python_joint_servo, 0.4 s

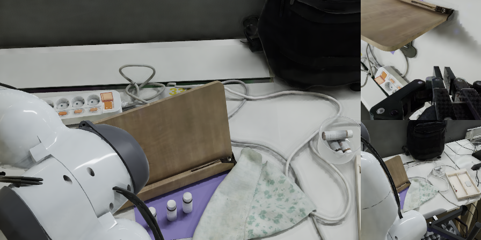R joints 14 15 26 -115 -35 113 21, 486 255 237, 13 -46 -88, -56 70 -44, 11. Camera -204 -44 1365, 55 -3 -83, -6 -100 0
arm.servo_j([0.236, 0.267, 0.455, -2.007, -0.613, 1.964, 0.373])
arm.gripper.move(0.011)

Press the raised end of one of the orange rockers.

arm.servo_j([0.186, 0.393, 0.416, -1.869, -0.540, 2.097, 0.487])
arm.gripper.move(0.000)
